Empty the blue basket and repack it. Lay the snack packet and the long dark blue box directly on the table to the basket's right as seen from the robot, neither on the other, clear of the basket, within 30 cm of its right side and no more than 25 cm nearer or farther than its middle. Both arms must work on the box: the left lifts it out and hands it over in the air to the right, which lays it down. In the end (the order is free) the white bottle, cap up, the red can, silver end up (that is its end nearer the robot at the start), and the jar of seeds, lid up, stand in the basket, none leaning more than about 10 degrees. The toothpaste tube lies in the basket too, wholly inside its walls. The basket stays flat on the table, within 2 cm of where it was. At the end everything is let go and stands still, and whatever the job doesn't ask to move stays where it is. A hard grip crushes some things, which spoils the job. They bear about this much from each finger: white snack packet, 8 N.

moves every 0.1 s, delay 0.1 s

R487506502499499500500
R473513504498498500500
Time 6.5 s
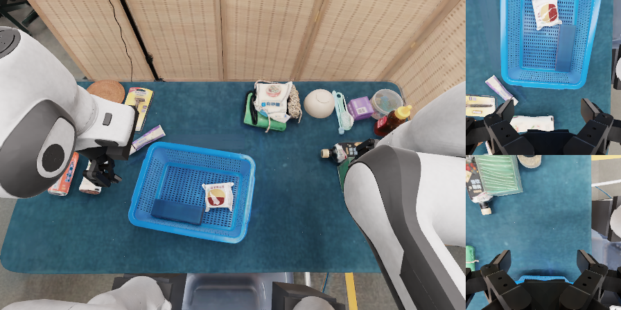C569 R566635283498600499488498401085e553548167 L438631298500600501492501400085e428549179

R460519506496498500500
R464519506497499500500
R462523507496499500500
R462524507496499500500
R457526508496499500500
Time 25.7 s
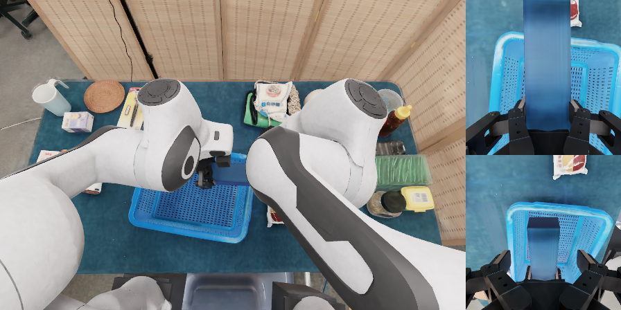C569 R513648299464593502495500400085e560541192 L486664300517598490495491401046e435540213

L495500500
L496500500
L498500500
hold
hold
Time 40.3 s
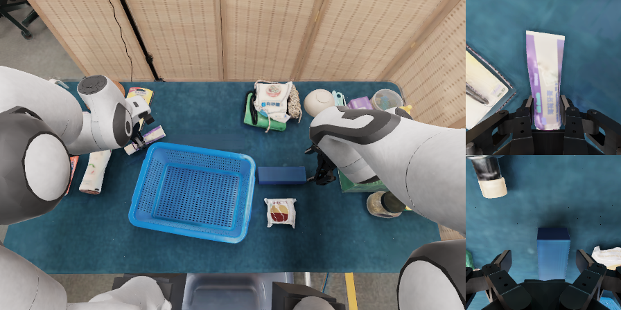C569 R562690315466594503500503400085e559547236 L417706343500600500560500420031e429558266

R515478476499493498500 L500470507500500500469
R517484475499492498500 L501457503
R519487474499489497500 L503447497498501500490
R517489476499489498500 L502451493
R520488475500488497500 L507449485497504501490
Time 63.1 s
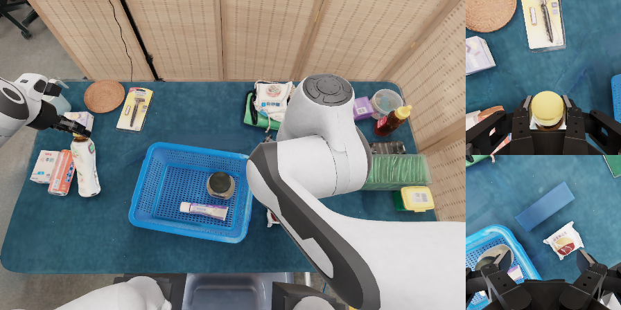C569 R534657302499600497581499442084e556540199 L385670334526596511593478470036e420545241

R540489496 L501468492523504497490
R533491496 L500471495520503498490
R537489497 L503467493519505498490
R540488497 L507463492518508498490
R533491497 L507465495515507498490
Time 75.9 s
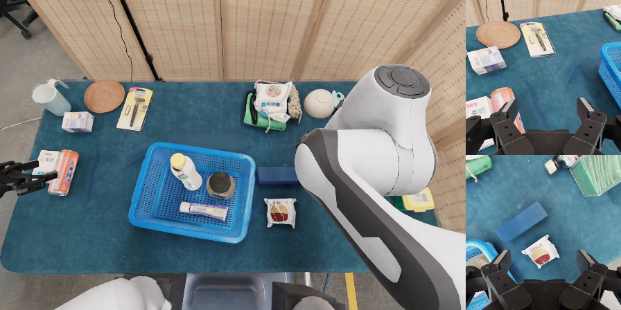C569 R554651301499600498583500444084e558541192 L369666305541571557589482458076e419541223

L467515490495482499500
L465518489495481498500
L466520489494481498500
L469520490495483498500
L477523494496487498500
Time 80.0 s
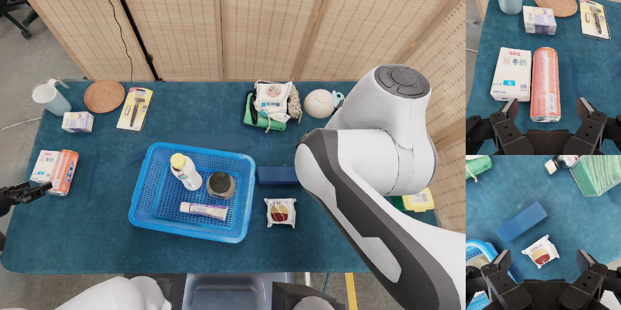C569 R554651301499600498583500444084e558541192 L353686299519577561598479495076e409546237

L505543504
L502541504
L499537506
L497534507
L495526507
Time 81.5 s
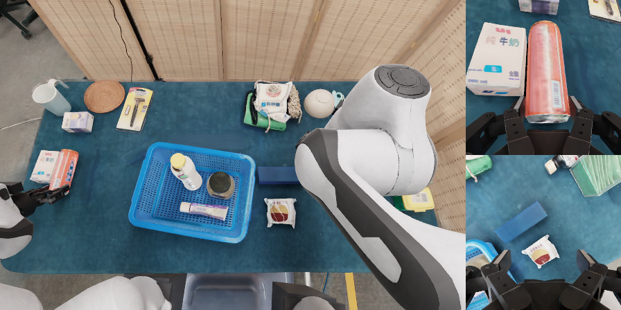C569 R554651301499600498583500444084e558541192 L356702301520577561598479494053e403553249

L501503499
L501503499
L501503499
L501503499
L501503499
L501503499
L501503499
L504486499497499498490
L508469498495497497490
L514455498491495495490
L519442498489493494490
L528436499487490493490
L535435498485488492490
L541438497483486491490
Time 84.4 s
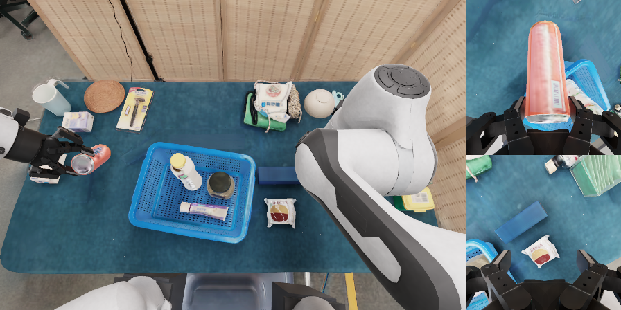C569 R554651301499600498583500444084e558541192 L405654305552585499561464571053e429540218

L533472487485489496490
L536475485486489496490
L540477484486488496490
L541478484487488496490
L544481481487489496490
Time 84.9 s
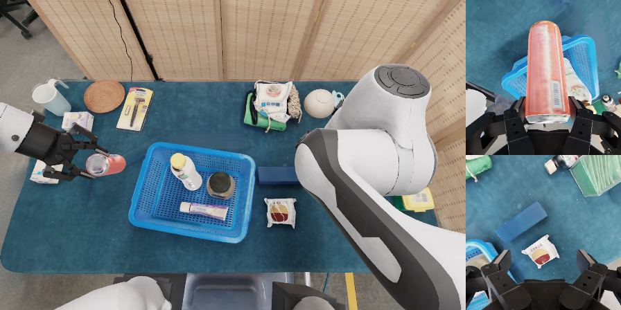C569 R554651301499600498583500444084e558541192 L418648301560579487550475583053e430540217

L547483477487489496490
L549485474487488495490
L537487477491491497490
L537489476491491498490
L539489475490490498490
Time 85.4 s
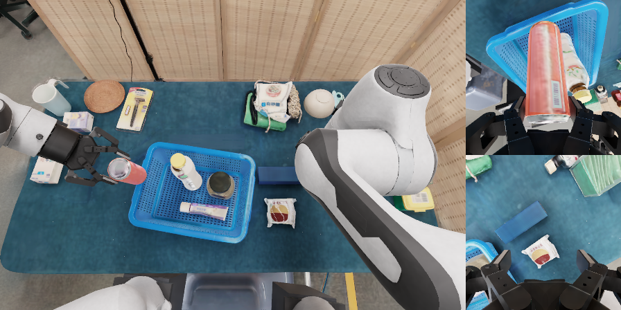C569 R554651301499600498583500444084e558541192 L433646297568571481541485590053e432540215

L545489474488489497490
L544499474488489496490
L539507476489490497490
L529510479491492498490
L517514485494493500490
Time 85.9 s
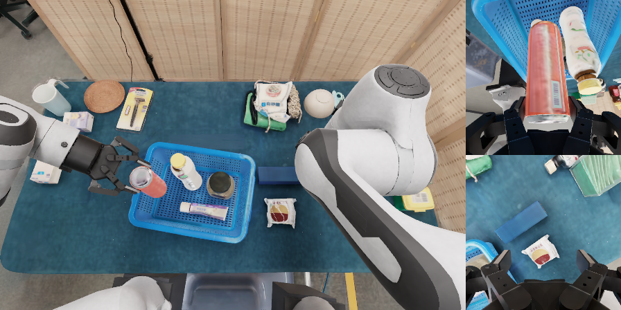C569 R554651301499600498583500444084e558541192 L447647291575563478532494595053e434540212

L508516491496494502490
L503517495497495503490
L502515497498496503490
L502513498499496503490
L502511498500497503490
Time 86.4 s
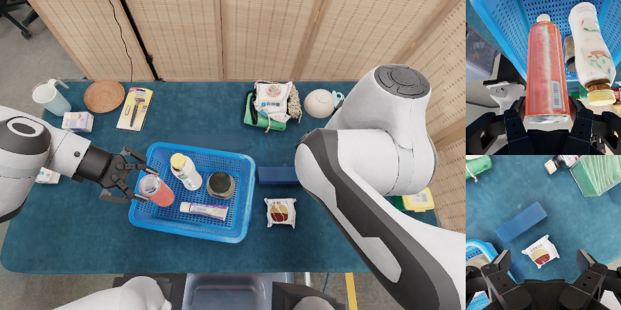C569 R554651301499600498583500444084e558541192 L449653288577560478528499596053e433540214

L502510497500498503490
L502510497500498503490
L502510497501498502490
L502508497501498502490
L502505497501498502490
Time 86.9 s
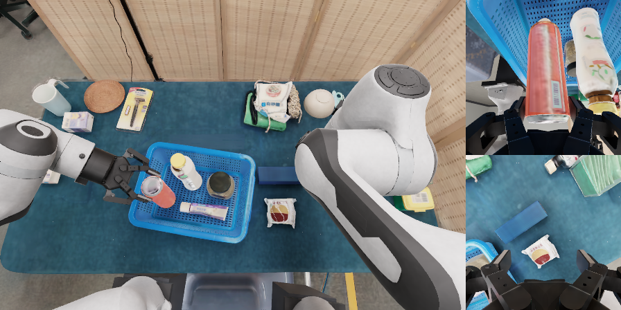C569 R554651301499600498583500444084e558541192 L450657288577560478527501596053e432540218

L502502497501499503490
L502500497502499503490
L501499497502499503490
L501499497502499503490
L501498497502499503490
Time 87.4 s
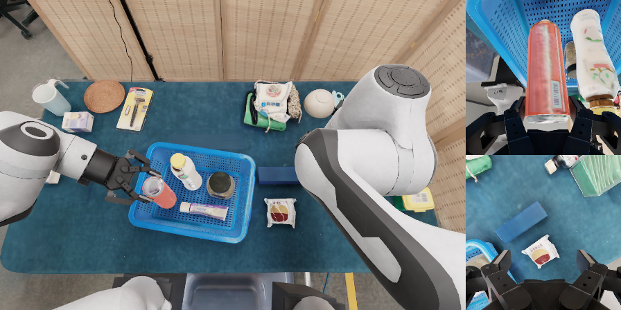C569 R554651301499600498583500444084e558541192 L450658288577560478527501596053e432540219

L501497497
L501496497
L500497498
L500498499
hold
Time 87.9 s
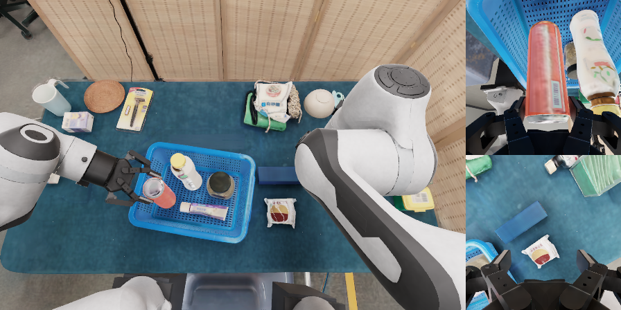C569 R554651301499600498583500444084e558541192 L450658287576562479527499596053e433540215

hold
hold
hold
hold
hold
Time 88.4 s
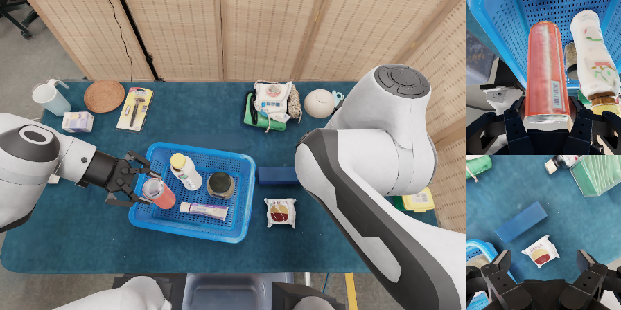C569 R554651301499600498583500444084e558541192 L450658287576562480526500597053e433540215

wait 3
L497515503
L494528504500501499490
L493538505
L493543504502503497490
L495540504502503497490
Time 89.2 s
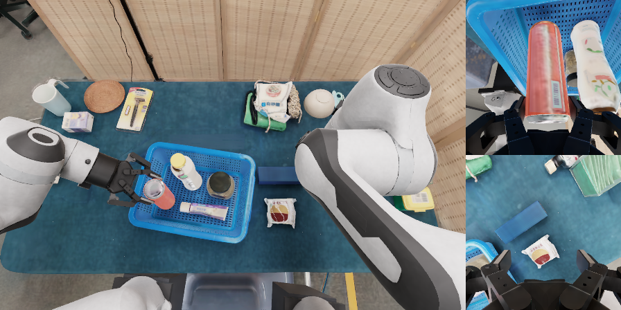C569 R554651301499600498583500444084e558541192 L449664288575563480525501597053e431540220

L496534504502503497490
L497527504502503497490
L498522505502503498490
L499514505503502498490
L499508504503502498490
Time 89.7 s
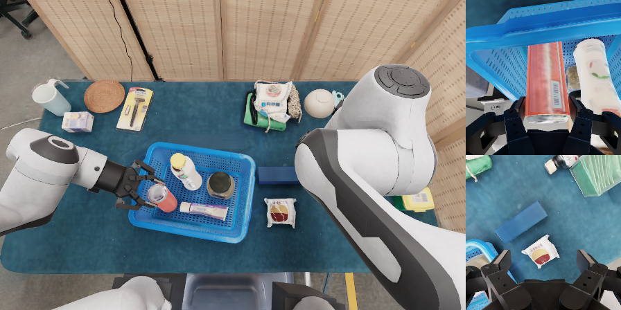C569 R554651301499600498583500444084e558541192 L448676288576562480525501597053e427542232

L500503503503502498527
L499501503503503498527
L500501502503503498527
L500501502502503498520
L500502500501502499512
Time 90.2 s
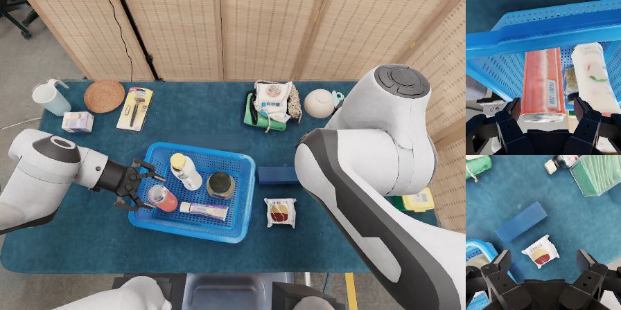C569 R554651301499600498583500444084e558541192 L448677289576562480526499597072e426542234

L500502499
L500501498
L500500499
hold
hold
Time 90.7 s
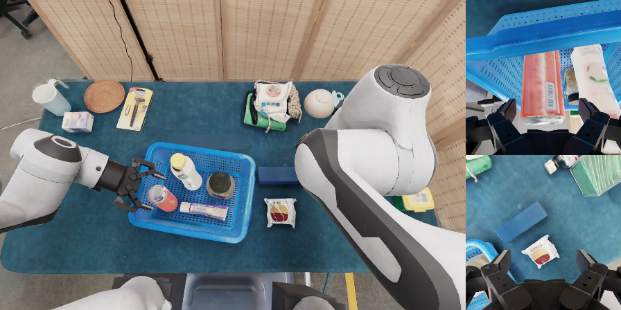C569 R554651301499600498583500444084e558541192 L448677289576562480527498596080e426543235

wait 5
L488490502
L476481505
L467470507
L462462507
L465452506
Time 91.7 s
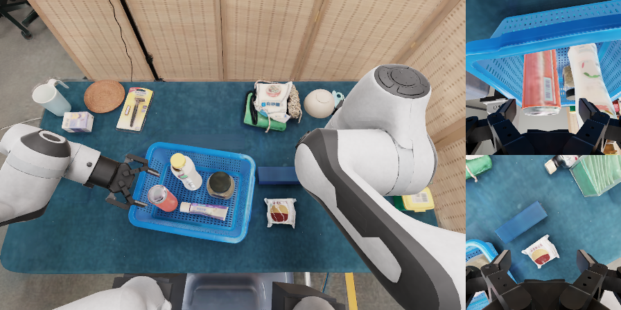C569 R554651301499600498583500444084e558541192 L441671292577560480528497596080e425542233

L470445504
L476439502
L480435501499500503500
L486452498499499503500
L491472497499499503500
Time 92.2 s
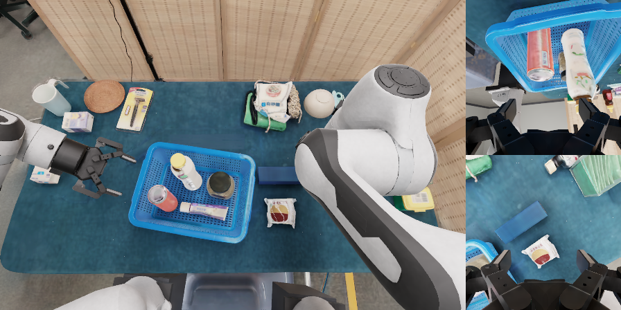C569 R554651301499600498583500444084e558541192 L433651295578559480528496596080e427541224

L495489495498499503500
L498499494497500503500
L498501494497500503500
L498501494497500503500
L499501495
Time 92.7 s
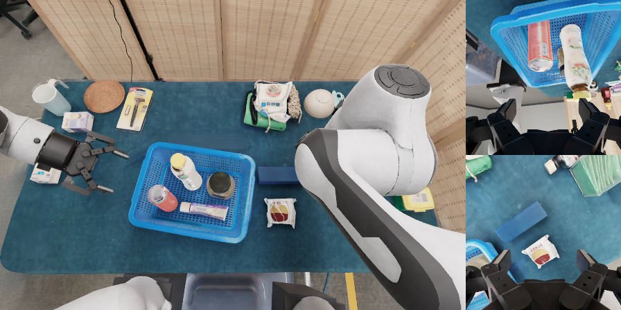C569 R554651301499600498583500444084e558541192 L431648294577561480528497596080e428540221

L500500497
L501499498
hold
hold
hold
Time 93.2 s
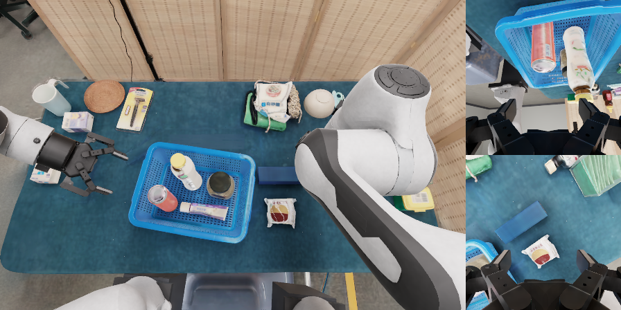C569 R554651301499600498583500444084e558541192 L431648294576561479528499596080e428540220

hold
L500501499
hold
hold
hold
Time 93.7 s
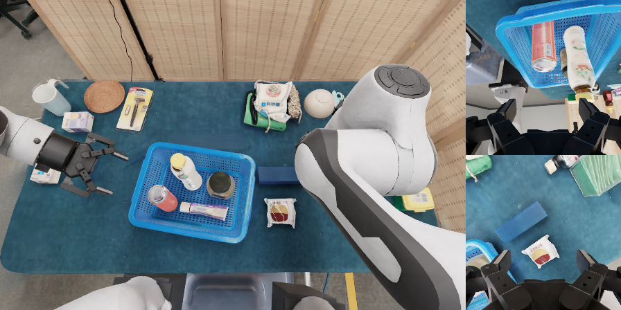C569 R554651301499600498583500444084e558541192 L431648293576561479528499596080e429540220

hold
hold
hold
hold
hold
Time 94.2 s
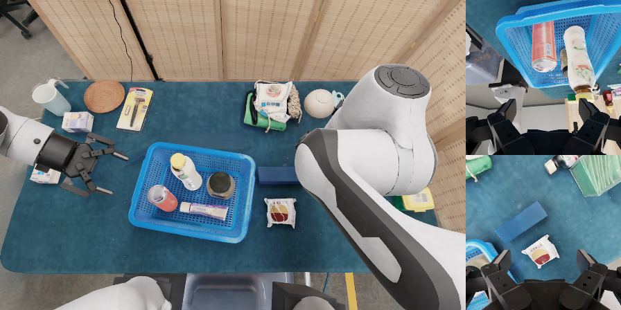C569 R554651301499600498583500444084e558541192 L431648293576561479528499596080e429540220

hold
hold
hold
hold
hold
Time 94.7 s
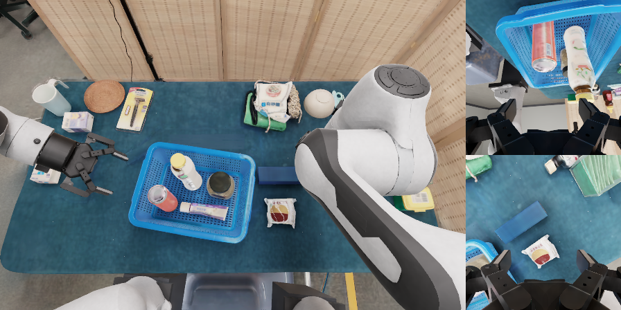C569 R554651301499600498583500444084e558541192 L431648293576561479528499596080e429540220

done
